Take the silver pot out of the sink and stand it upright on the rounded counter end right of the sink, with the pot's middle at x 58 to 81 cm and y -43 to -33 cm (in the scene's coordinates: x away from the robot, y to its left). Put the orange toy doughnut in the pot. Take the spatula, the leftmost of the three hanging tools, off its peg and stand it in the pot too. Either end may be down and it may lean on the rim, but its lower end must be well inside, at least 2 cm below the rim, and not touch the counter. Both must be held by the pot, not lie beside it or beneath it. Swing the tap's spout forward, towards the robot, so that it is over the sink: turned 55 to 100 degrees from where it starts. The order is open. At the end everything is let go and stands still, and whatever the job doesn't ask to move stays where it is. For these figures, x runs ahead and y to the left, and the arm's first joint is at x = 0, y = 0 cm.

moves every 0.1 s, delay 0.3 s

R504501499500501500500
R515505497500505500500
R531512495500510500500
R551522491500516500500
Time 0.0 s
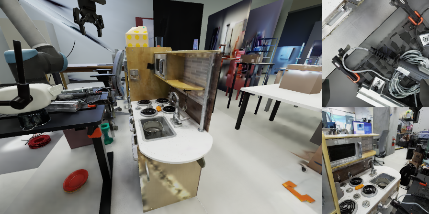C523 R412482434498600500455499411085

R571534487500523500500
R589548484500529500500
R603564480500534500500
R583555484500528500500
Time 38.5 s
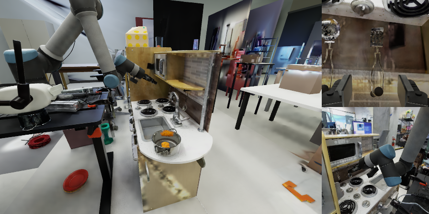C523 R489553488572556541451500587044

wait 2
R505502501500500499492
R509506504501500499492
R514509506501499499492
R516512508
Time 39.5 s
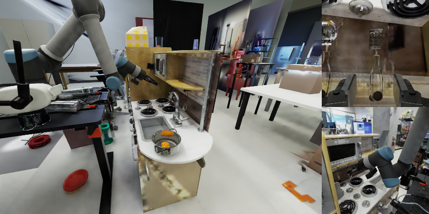C523 R491555490572555542450499587036

R516512509501498498500
R517512509
R517513509
R518513509501498498500
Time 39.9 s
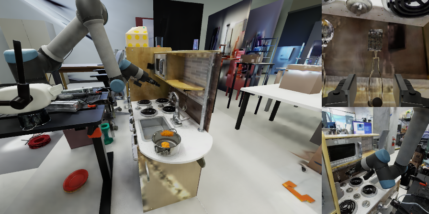C523 R495559492572554543449500586036

R518513510501498498500
R518514510501498498500
R519514510501498498500
R516512509
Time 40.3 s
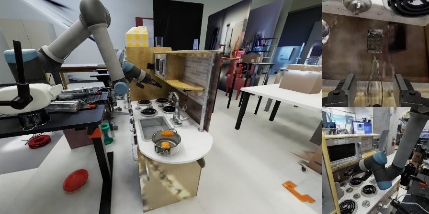C523 R499562494572553544448500586036

R517511509501498497500
R517510510502498497500
R518510511502498496500
R519510511503498496500
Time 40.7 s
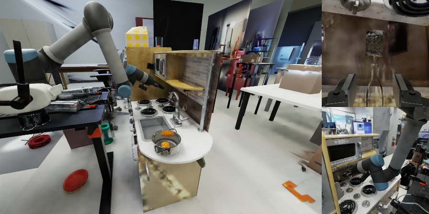C523 R503565496573551546447500585036

R519510512503498495500
R520510512503498495500
R520510512503498495500
R517509510503498496500
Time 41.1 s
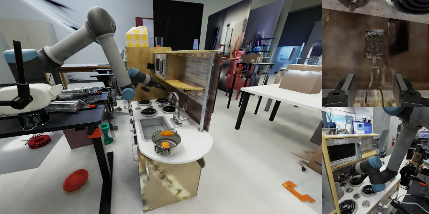C523 R507568499573549548446500584036

R517508511503498495500
R517507511504498495500
R518506512504498494500
R518506512504498494500
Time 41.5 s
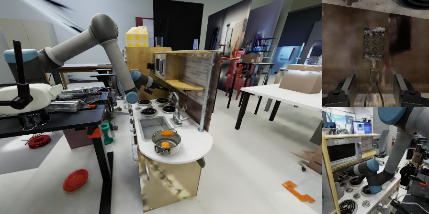C523 R512570502574544550444500583036

R517505511504498494500
R516505510504498494500
R514504509504498495500
R513504509503498495500
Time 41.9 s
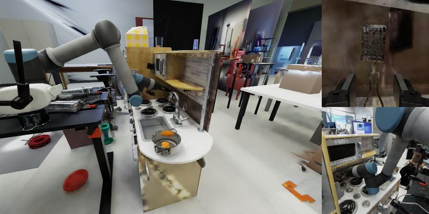C523 R516572504575540552443500582036

R511503508503499496500
R510503507502499496500
R509502506502499497500
R506502504
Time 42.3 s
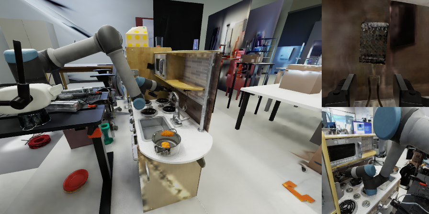C523 R519573506576534555442500581036

R504501503
R502501502501500499464
R501500501500500499464
R501500500500500500464
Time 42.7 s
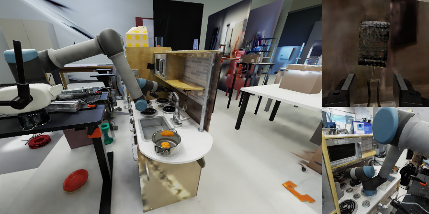C523 R521574508577532556441500581036

hold
R501500500500500500479
R501500500500500500488
R500500500500500500488
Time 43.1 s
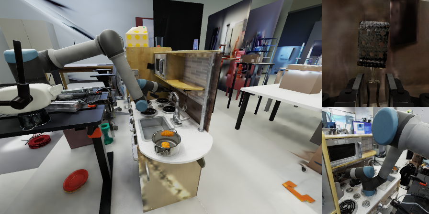C523 R522574508577531556441500581016

R500500500500500500488
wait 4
R501495499500507500490
R501489499500514500490
R502485498500522500490
R502482498500527500490
R502482498500530499490
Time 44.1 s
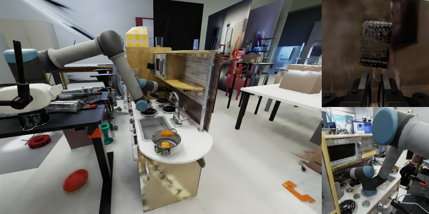C523 R522574508578531555442500582011

R502482498500530499490
R501485498500525499490
R501487499501519499490
R501489499501512499490
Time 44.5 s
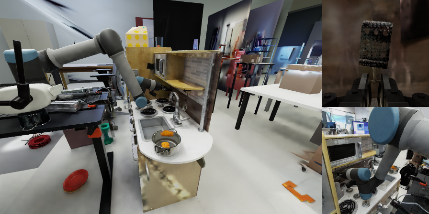C523 R522572508587532538460500592011

R501491500501507499490
R502491501501504499490
R502492501
R502492501
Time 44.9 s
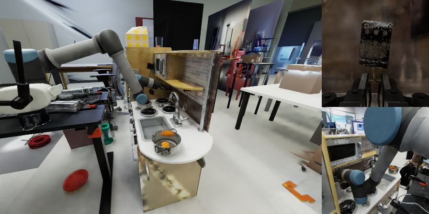C523 R522571507592532522477500597011

R502492501
R501494501
R501496500
hold
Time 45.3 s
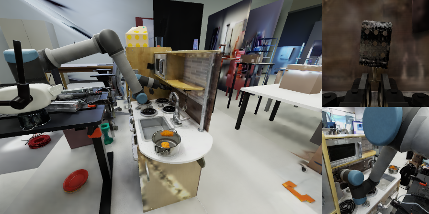C523 R522570507593532520479500598011

hold
hold
hold
hold
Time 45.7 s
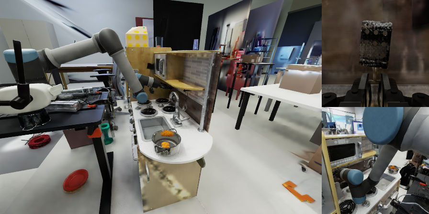C523 R523568507593531520479499598011

R500502499
R500502499
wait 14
R499499500
R498499500
R497499500
R497499500
R496499500
R496498500
R496498500
R496497500
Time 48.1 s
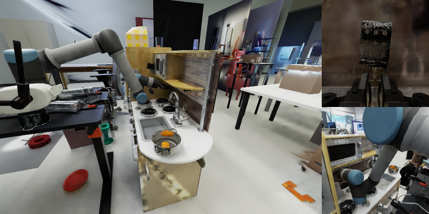C523 R522569507593531520479499598011

R496497500
R496496501
R496495501
R497495501
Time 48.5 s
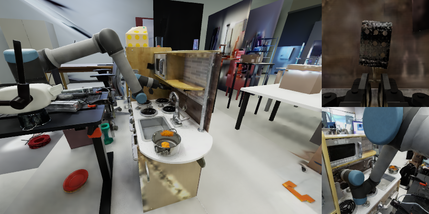C523 R521569507593532520479500598011

R497494501
R497493501
R497493501
R500500500
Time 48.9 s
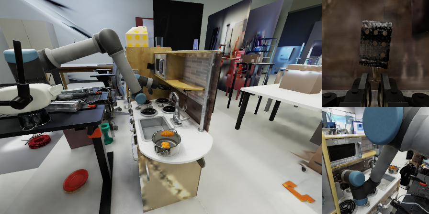C523 R520570506593532520479500598011

R500500500
hold
hold
hold
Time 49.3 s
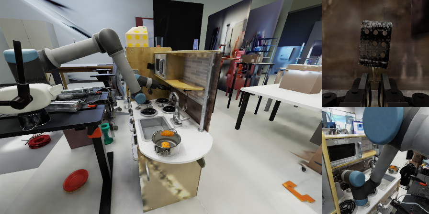C523 R520570506593532520479500598011

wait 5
R500499500
R500498500
R501497500
R501496500
R500495500
R500494500
R499493500499500500490
R499493500
R498493500
R497494500
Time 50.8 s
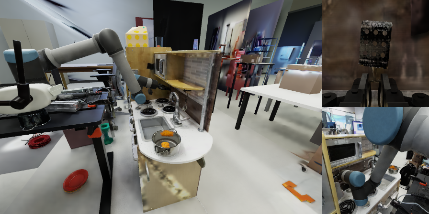C523 R520570506593531520479499598011

R497494500
R497494501
R496494501
R496494501
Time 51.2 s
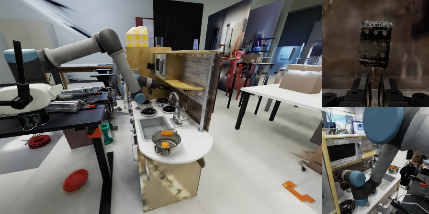C523 R519570506593532520479500598011

R496494501
R496493501
R496493501
R496493501
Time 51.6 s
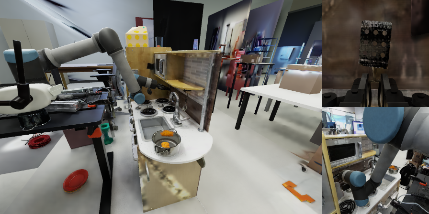C523 R518570506593532520479500598011

R496493501
R497493501
R498494501
R499494502
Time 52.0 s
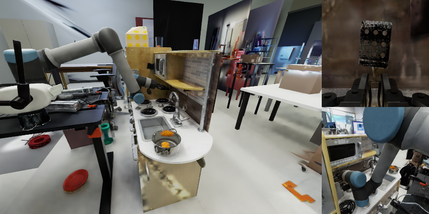C523 R517570506593532520479500598011

R499494502
R500494502
R500495501
R500497501
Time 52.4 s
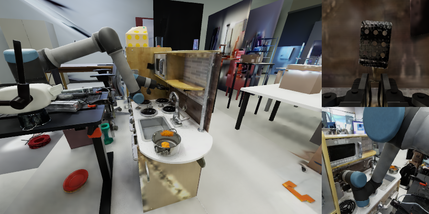C523 R517570506593532520479500598011

hold
hold
hold
hold
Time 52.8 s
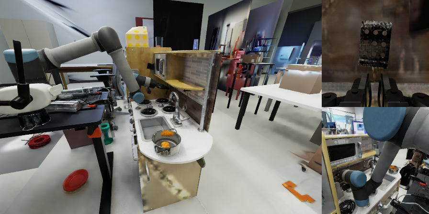C523 R517568506593531520479500598011

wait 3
R494502497500500504490
R489503495499499507490
R484503493498499510490
R480503491498499511490
R481502491498499511490
R480502491498500511490
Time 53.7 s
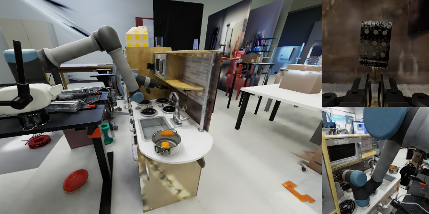C523 R515569506592534520479500598011

R480502490498500511490
R479501490498500512490
R478501489498500512490
R480501490498500511490
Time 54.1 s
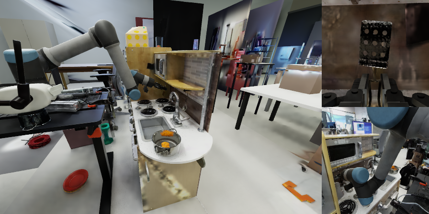C523 R511569504588542520478500598011

R480500489498500511490
R480500489498500511490
R479499488498500512490
R478499488498500512490
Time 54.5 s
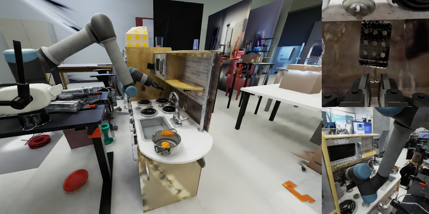C523 R505570502584551519478500598011

R478499488498501512490
R478498487498501511490
R479497487498501511490
R479496486498501511490
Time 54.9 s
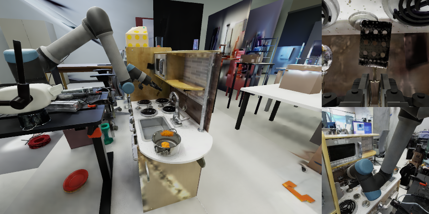C523 R501570500579558518478500597011

R479496486498501511490
R479495486498501511490
R482496488498501509490
R474486481497503513490
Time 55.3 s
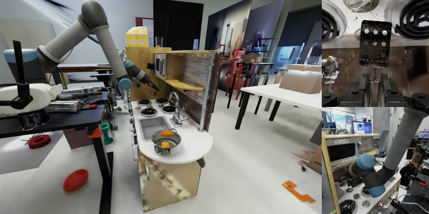C523 R495570496573567516478500598011

R465476473497505517490
R459468468497506519490
R456464464497507520490
R463469470497506516490
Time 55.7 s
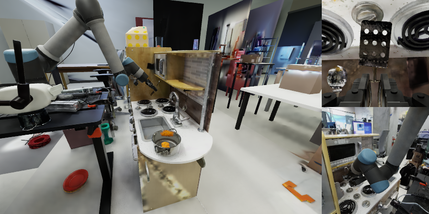C523 R490568493567573514479500598011

R472476477498504512490
R481484484499503508490
R488490490499502505490
R493494494500501503490
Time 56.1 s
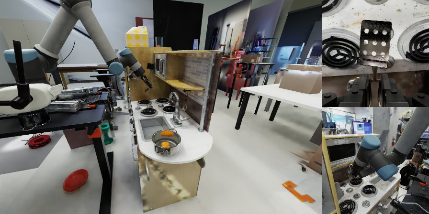C523 R481560486555583509484500599011

R496497496
R498499497
R499499498
hold
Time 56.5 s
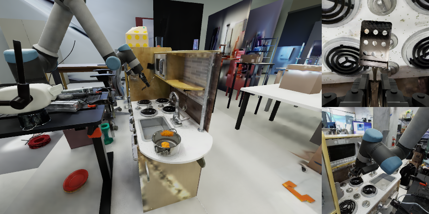C523 R477557483551586507485500599011

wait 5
R504502493
R515505474499502501490
R530509445499504502490
R546515409498506503490
R557521372498508504490
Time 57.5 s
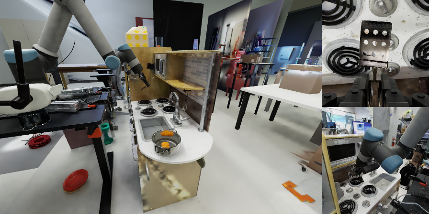C523 R477557482550586507486500599011

R546519391499507504490
R546522366499508504490
R531517399499506503490
R530521372500508504490
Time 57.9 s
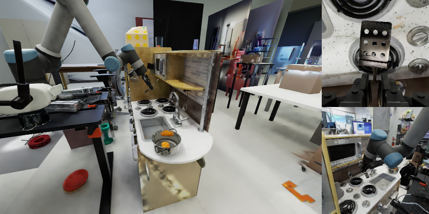C523 R487559463549587504490501600011

R521517401500506503490
R519520372500507503490
R512516401500505502490
R508519375501507502490
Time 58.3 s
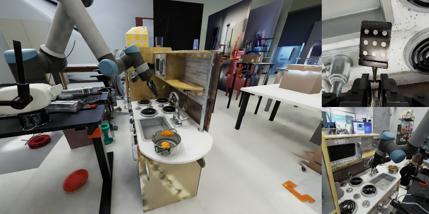C523 R496563435547588501497501600011

R501521360501508502490
R498518385501506502490
R492518381501507502490
R488516393501506501490
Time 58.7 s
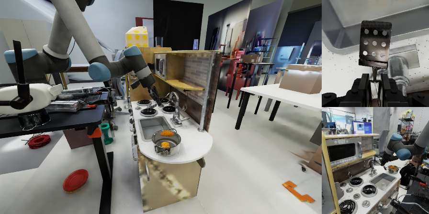C523 R500566407545589498502501600011

R488514412501505501490
R490511438500503501490
R493509462
R496507480
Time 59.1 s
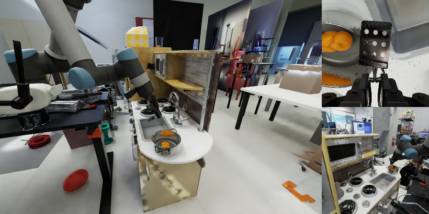C523 R499570378544590496508500600011

R498506491
R499505496
R500504499
R500504500
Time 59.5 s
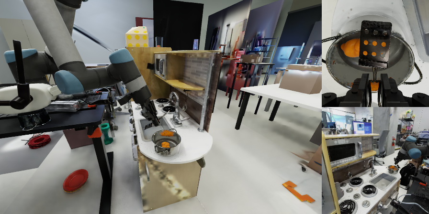C523 R497571366544590495510500599011

R500503500
hold
hold
hold
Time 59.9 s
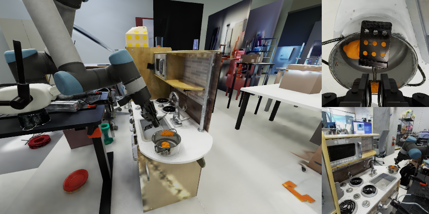C523 R497572366543590495510500599011

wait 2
R506501500
R511502499
R517504498
R520506497
R522507497
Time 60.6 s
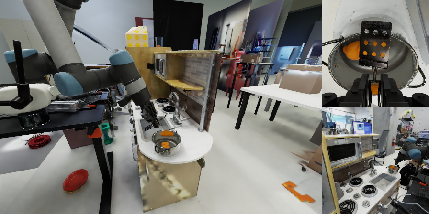C523 R497572366543590496510500599011

R523507497
R523507497
R520510498
R518514498
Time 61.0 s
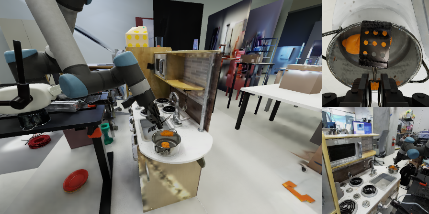C523 R501573365543590495510500599011

R516517498
R515519499
R514520499
R514521499
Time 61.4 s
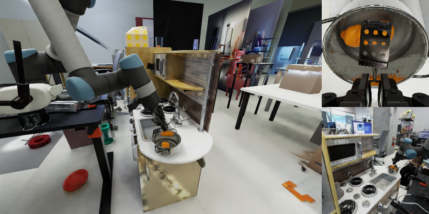C523 R507576364543590495510500599011

R512517499
R508518500
R505519500
R503521501
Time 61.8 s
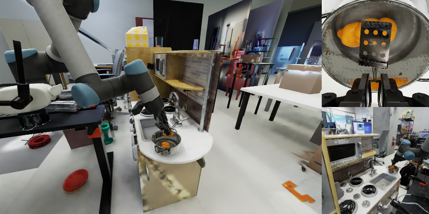C523 R510580363543590496510500599011

R502523501
R501524501
R501524501
R501520501
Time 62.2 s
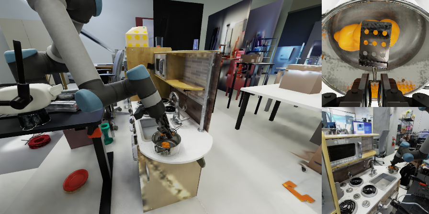C523 R511585363543590496510500599011

R501516501
R501512501
R501508501
R500505501
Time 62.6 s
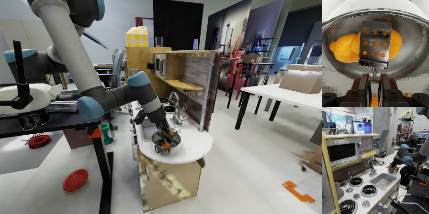C523 R512591363543590496510500599011

R500503501500500499528
R500501501500500499528
R500501501500500499528
R500501501500500500528
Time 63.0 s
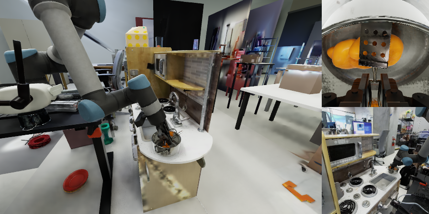C523 R512593363543590496510500599011

R500501501501500500519
hold
hold
hold
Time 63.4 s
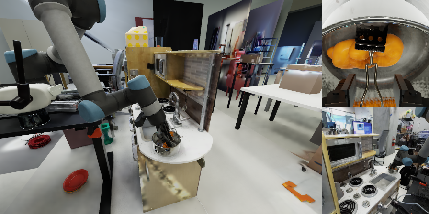C523 R512593363544590495510500600038

hold
hold
hold
hold
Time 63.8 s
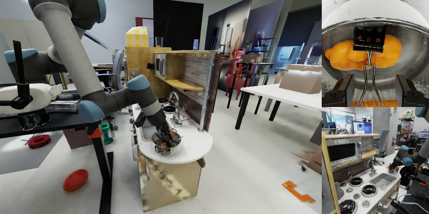C523 R512593363544590496510499600040

hold
R490479501499501500500
R479458503
R465445506498506493506
R455438509496510486506
R452441511495513481506
R451446512495514479506
R461457510496512482500
R470467508497509486500
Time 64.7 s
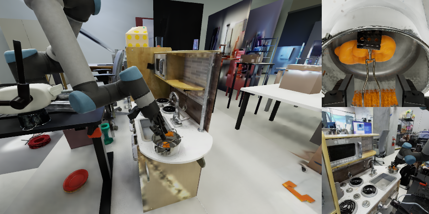C523 R505583364547588493514500599043

R480477505497506491500
R488484503498504494500
R493489502498502496500
R497491501
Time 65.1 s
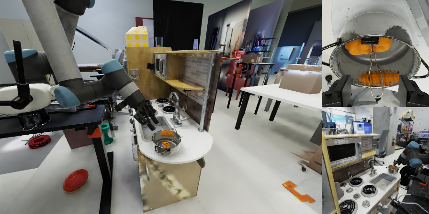C523 R495573367558580485524500597046

R498493500
R499494500
R500495500
R500495500
